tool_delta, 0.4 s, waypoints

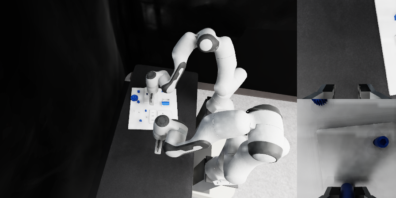R 42 1256 788, 8 100 -3, 12 2 99, 15. L 69 1098 378, 0 100 0, 18 0 98, 27. Camera 1298, 0 85 53, 100 0 0

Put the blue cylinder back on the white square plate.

R496500508498513501485 L499500500500500499500
